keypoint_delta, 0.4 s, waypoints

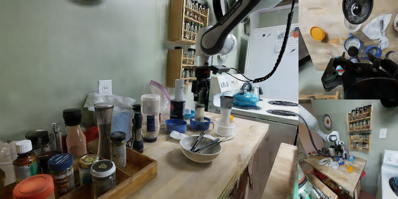R 265 165 838, 0 100 3, -70 2 -72, 84. Camera 317, 0 19 98, 100 -1 0

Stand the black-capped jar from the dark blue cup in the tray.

R504502513503502498499498489
